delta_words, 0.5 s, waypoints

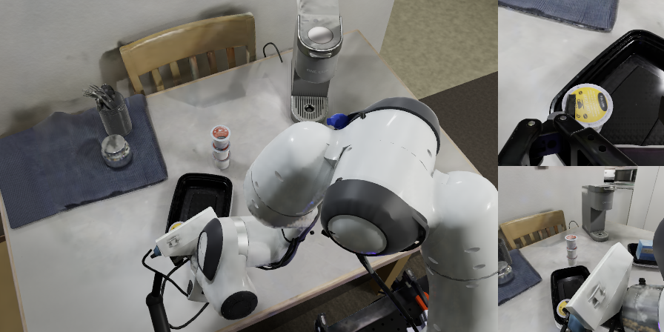R -144 1078 553, -37 56 74, 84 -13 52, 74. Camera 1159, 0 83 56, 100 0 0

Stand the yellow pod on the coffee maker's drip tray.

R left 18 up 6 near 20 tipaway 5 ccw 6 tipleft 4 close 1
